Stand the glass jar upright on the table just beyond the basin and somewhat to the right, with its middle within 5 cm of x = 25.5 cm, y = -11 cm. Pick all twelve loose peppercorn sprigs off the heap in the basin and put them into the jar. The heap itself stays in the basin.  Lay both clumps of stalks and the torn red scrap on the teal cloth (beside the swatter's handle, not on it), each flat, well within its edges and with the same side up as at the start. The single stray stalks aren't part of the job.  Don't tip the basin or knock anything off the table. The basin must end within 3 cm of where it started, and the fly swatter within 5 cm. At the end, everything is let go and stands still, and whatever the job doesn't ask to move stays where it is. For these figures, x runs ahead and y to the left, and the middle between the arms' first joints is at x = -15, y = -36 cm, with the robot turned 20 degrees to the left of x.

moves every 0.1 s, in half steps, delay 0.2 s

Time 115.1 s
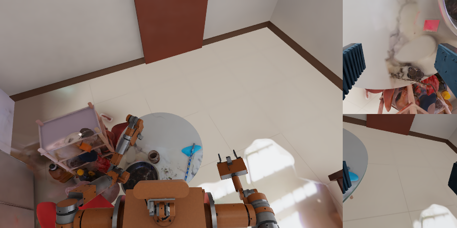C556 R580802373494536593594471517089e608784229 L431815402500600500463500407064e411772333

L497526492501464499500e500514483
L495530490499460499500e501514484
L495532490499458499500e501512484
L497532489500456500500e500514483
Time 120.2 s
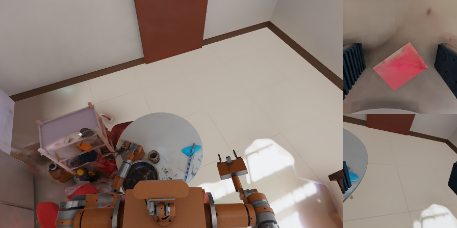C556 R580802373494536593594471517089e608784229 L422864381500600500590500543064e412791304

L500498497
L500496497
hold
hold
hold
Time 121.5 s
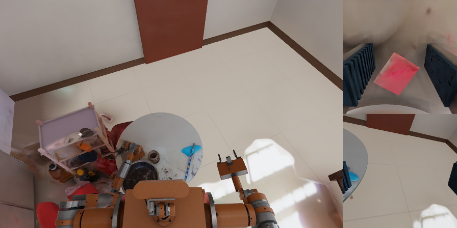C556 R580802373494536593594471517089e608784229 L422862381500600500590500544045e412791304

L514422541
L543428533
L566436524
L575444516
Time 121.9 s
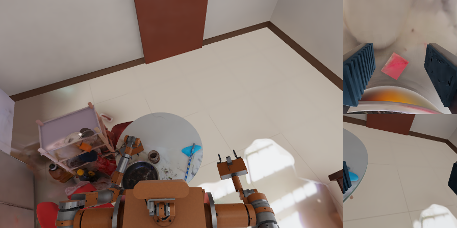C556 R580802373494536593594471517089e608784229 L422848387500600499590501544045e414788310

L581448513
L581448513
L581446513
L580448512
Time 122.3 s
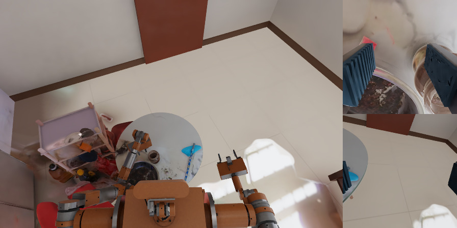C556 R580802373494536593594471517089e608784229 L438836390500600499590500544045e424782316

L580448512
L581446513e529462533
L547468509e506480522
L506492505
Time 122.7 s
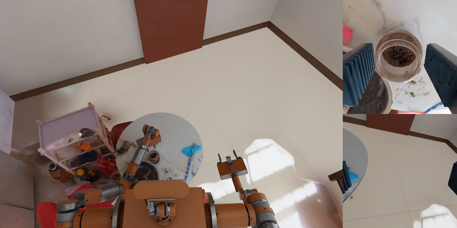C556 R580802373494536593594471517089e608784229 L456825392500600499590500544045e433775321

hold
hold
hold
L500492500500500500520
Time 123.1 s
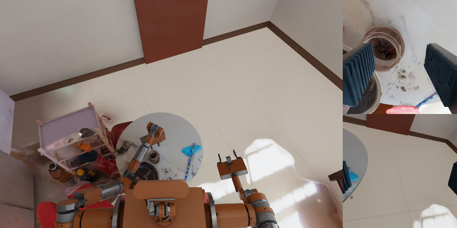C556 R580802373494536593594471517089e608784229 L461821394501600500590499544045e435772324

L500484500500500500520
L500490500500500500511
Le490502505
Le490502505
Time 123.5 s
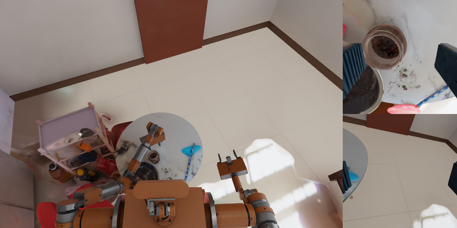C556 R580802373494536593594471517089e608784229 L460821393500600499590500544064e435772324

hold
hold
hold
L500486500
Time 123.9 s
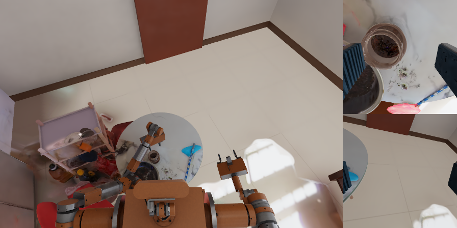C556 R580802373494536593594471517089e608784229 L461821393501600499590500544065e434772324

L500472500
L466456512
L431444523e452490537
L419440531e440488543
L416442531
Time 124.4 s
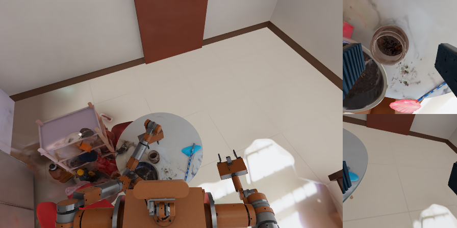C556 R580802373494536593594471517089e608784229 L456813394501600499590500543065e432771327

L419442531
L420442529
L454466517
L489490506
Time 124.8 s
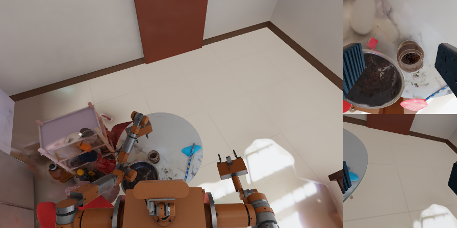C556 R580802373494536593594471517089e608784229 L438801400500600499590500544065e422767335

hold
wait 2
L497518497497502500500e497504497
L488562492489504497500e488512492
L478616479477508495500e478522485
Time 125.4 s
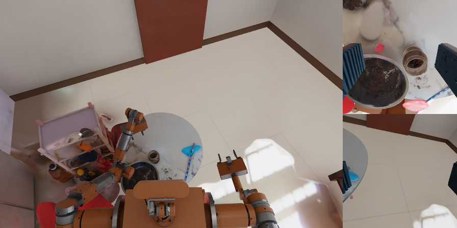C556 R580802373494536593594471517089e608784229 L433798402500600499590500544065e418766337

L471658458470510491500e471530478
L463680435467506488500e467534471
L461680416466504487500e467534471
L465660409468502487500e470528474
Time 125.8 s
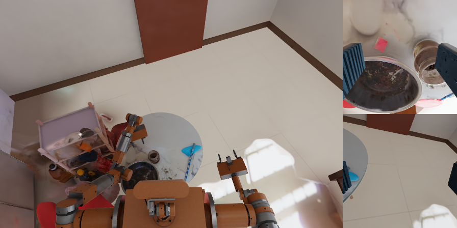C556 R580802373494536593594471517089e608784229 L430825396505598482593502537065e414771334

L471622417477500489500e477522478
L481572444487500493500e485516483
L494526478494500497500e494504495
hold
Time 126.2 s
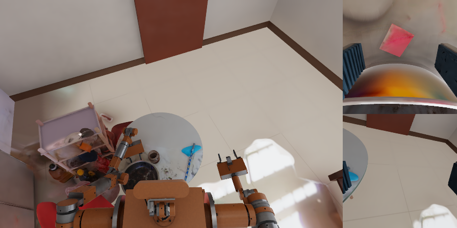C556 R580802373494536593594471517089e608784229 L423856378513592462593501536065e408776328

hold
hold
hold
L501502499496500499460
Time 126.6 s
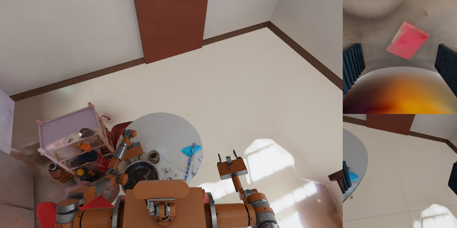C556 R580802373494536593594471517089e608784229 L421858376514591461593502536065e407777328

L504506496494502497460
L504504498494502497460
L506504497493502499464
L506504497493502499477
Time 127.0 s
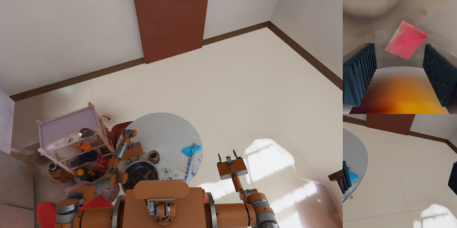C556 R580802373494536593594471517089e608784229 L422859376514590458594501535036e407775330

L506506497493502496489
L506504497493502496500
L506504497493500499500
L504504498493500499500
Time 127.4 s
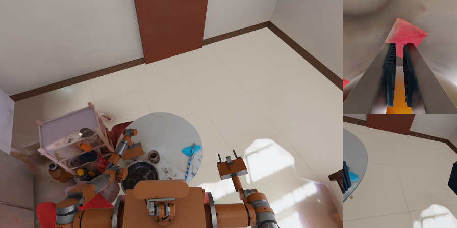C556 R580802373494536593594471517089e608784229 L423860375516587454594501534006e407771335

L504504496491502497500
L503502497
L500498500
L500504497
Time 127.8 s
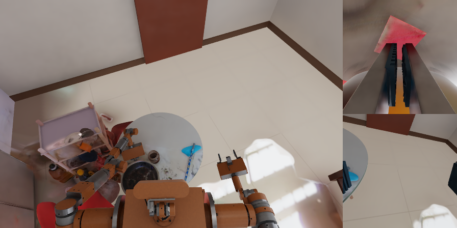C556 R580802373494536593594471517089e608784229 L425862374517585450594501533004e408763342

L501504496
L503504494
L501504496
L500504494
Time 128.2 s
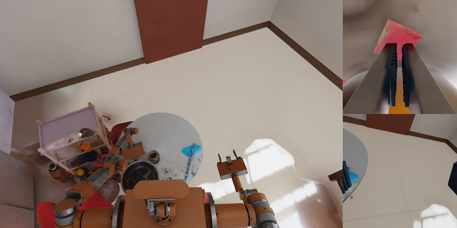C556 R580802373494536593594471517089e608784229 L425862375517585450594501533004e408761343

L500504494
L501506496e500490508
L500500500
L500500500
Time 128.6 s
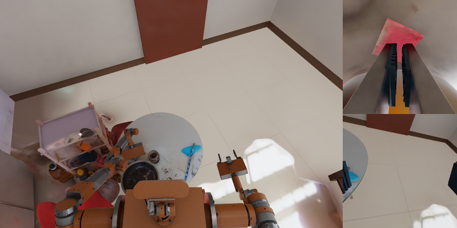C556 R580802373494536593594471517089e608784229 L425863374517585450594501533004e408761343

L497500497
L497496497
L500498497
hold
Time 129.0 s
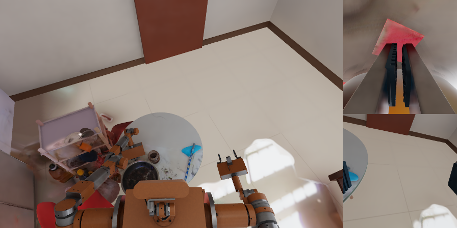C556 R580802373494536593594471517089e608784229 L425863374517585450594501533004e409759345

hold
Le498516487
Le498516487
L493500504e497490509
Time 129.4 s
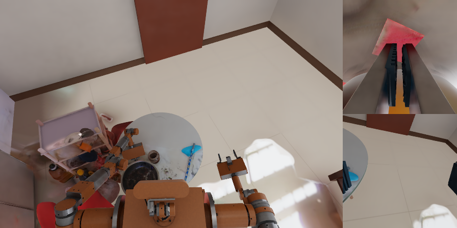C556 R580802373494536593594471517089e608784229 L426863374517585450595500532004e409760344

L496498513e499468524
L492498514e499474518
L496498516
L497502509
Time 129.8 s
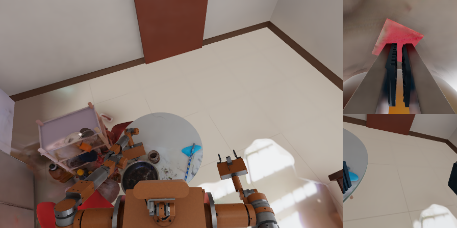C556 R580802373494536593594471517089e608784229 L426862375518585450594500533004e408757346

L494506503501500501500
L500508500
L501504499
hold
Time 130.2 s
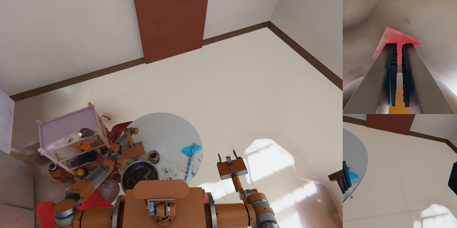C556 R580802373494536593594471517089e608784229 L425863377517586452595499533004e407756347

hold
L500500500
L500498500
L500500500
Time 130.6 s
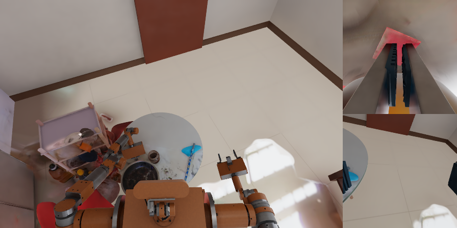C556 R580802373494536593594471517089e608784229 L425863377517586452594500533004e407756347

L500500500
hold
hold
hold
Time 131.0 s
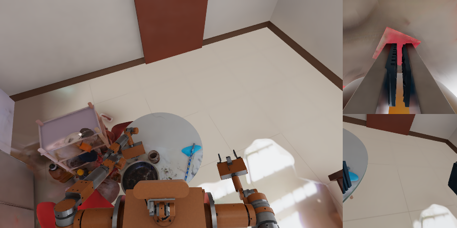C556 R580802373494536593594471517089e608784229 L425863377517586452594499533004e407756347

hold
hold
hold
L495500506506500503500
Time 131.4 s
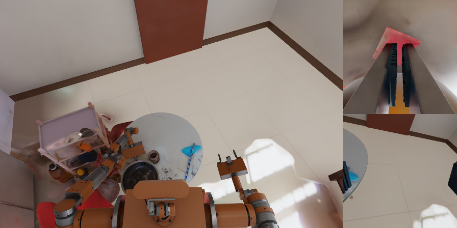C556 R580802373494536593594471517089e608784229 L425863377517586452594499533004e407757347

L493502510510502504500
L494500503509500503500
L491510497510498501500
L489508503513500504500
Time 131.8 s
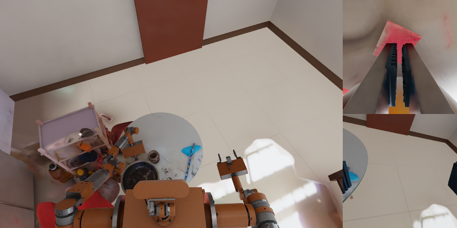C556 R580802373494536593594471517089e608784229 L424862379515588456595500531004e405764342

L494506500507500501500
L493506502506500503500
L490502507509500505500
L493500504507500501500
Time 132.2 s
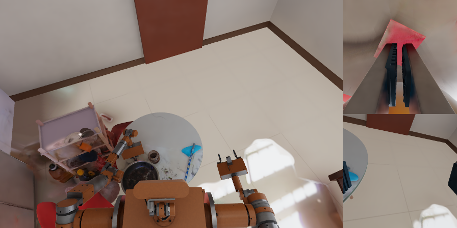C556 R580802373494536593594471517089e608784229 L422863380514591462595499532004e401773334

L493500504507500501500
L490500505507500504500
L493500504506500503500
L493502504504500501500
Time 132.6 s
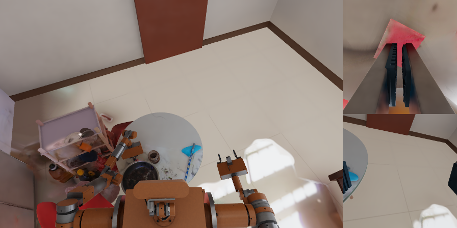C556 R580802373494536593594471517089e608784229 L420863381512594467595499532004e400776330

L493502504506500503500
L493502504509500503500
L493500504507500501500
L494500503504500501500
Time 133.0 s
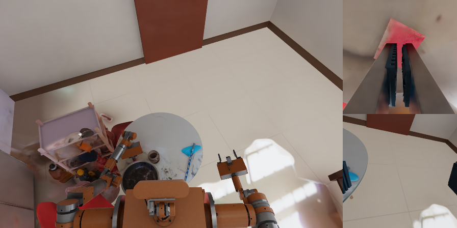C556 R580802373494536593594471517089e608784229 L419863382510595472595500532004e399779327

L494502503506500503500
L493502504509500503500
L493502504507500501500
L494502503504500501500
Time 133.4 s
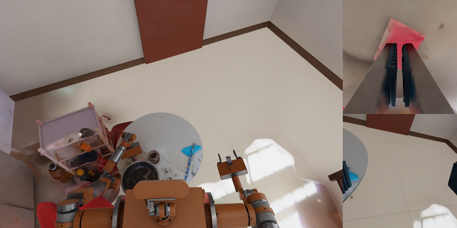C556 R580802373494536593594471517089e608784229 L417863383508597477595500532004e398781324

hold
hold
L500500500
L500498500
